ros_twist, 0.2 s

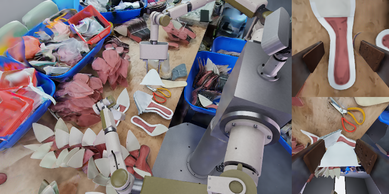R 461 -195 215, -12 32 -94, -93 -38 0, 57. L 579 49 25, 0 -47 -88, -100 1 -1, 70. Camera 175 547 1073, 24 -53 -81, -91 -41 0

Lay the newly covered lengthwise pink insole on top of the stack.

right_twist: {linear: {x: 0.000, y: 0.000, z: 0.000}, angular: {x: 0.00, y: 0.00, z: 0.00}}
right_gripper: {position: 0.032}
left_twist: {linear: {x: 0.003, y: -0.007, z: 0.001}, angular: {x: -0.04, y: -0.02, z: 0.01}}
left_gripper: {position: 0.069}
